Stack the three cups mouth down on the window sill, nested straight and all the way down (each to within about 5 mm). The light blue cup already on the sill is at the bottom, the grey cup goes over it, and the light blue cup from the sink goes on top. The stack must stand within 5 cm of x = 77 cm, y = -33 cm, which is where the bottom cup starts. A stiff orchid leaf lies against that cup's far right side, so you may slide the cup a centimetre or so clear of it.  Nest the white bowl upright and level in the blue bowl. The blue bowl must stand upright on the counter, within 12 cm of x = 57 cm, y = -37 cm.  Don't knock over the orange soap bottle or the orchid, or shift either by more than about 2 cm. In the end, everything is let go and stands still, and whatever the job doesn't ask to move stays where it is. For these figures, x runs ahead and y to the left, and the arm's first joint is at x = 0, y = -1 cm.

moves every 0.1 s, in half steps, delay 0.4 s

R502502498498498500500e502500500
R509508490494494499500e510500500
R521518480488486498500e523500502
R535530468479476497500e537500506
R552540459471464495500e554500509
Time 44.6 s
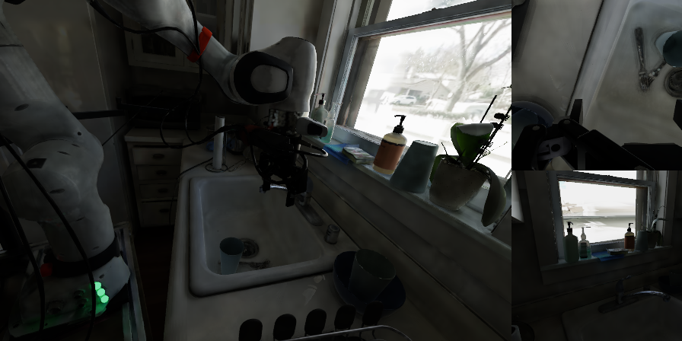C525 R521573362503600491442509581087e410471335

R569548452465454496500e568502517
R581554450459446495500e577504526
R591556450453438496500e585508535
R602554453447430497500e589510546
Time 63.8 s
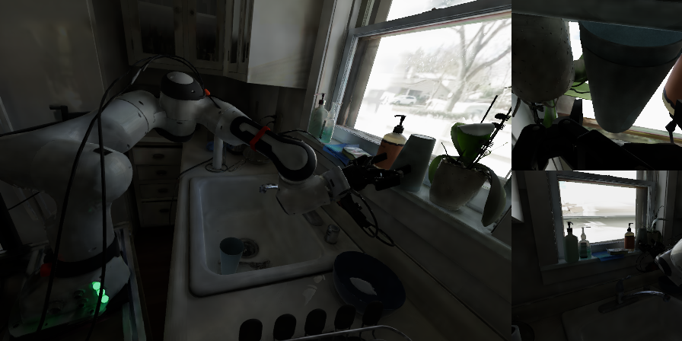C525 R602543383588453509490501599087e443532414

R492516424559502476500
R493514424559502476500
R495514424559502476500
R495514422561502474500
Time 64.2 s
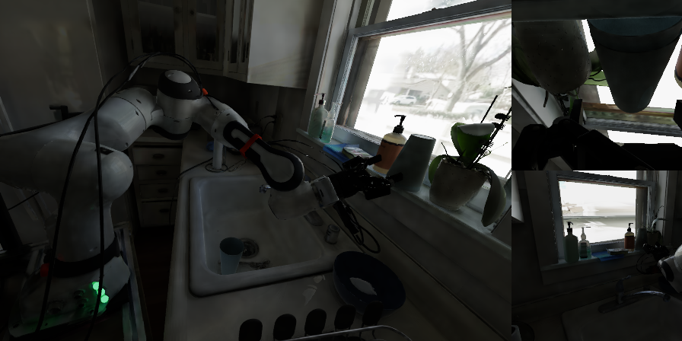C525 R598546376584446498489479597087e441531414

R493516422561504474500
R493518422560504472460
R491520422558504472460
R491522422558504472460
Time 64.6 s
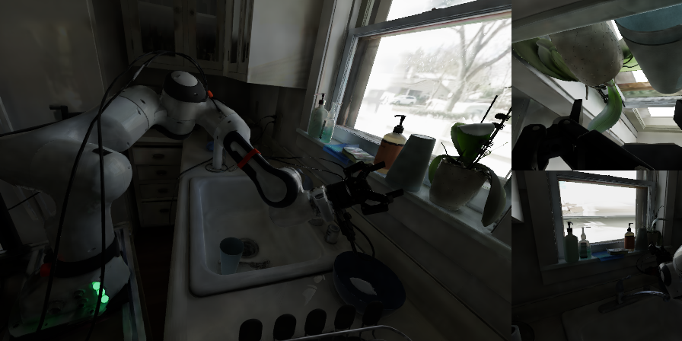C525 R596550366579441481487455588087e445531412

R489524421558504472460
R487524423558504470466
R486526425558506470475
R486526427558506468484
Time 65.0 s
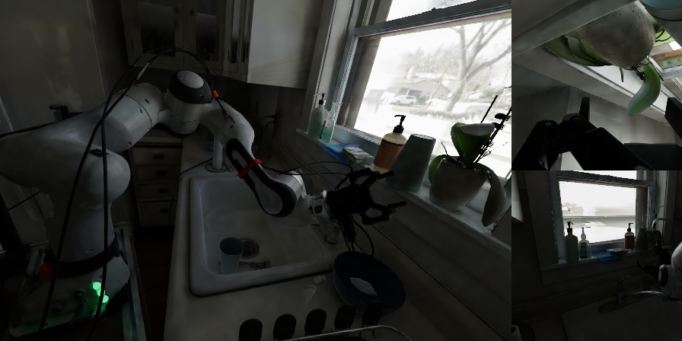C525 R594553357571440464482434573065e449529410

R484528430558506468493
R485528432558508468500
R483530434558508468500
R484530438558508468500
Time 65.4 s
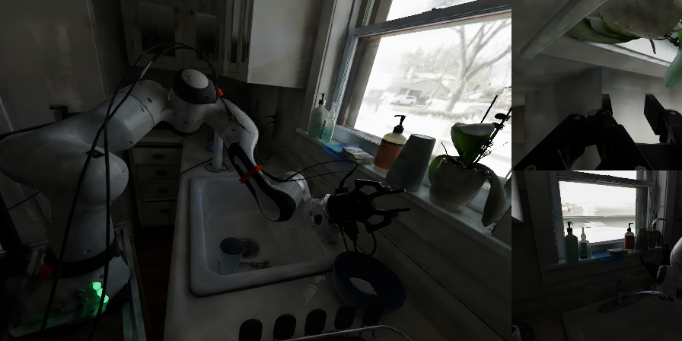C525 R592556348564444447475420554031e453527407

R484532440557508466500
R483532444559510466500
R483534446559510466500
R486534450557510466500
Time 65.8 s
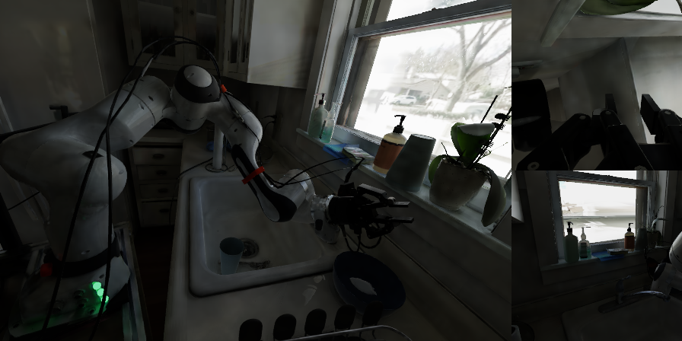C525 R590560340555452432465412533031e456524404

R486536454557510466500
R489538455559510466500
R489540459560510468500
R492540463560510468500
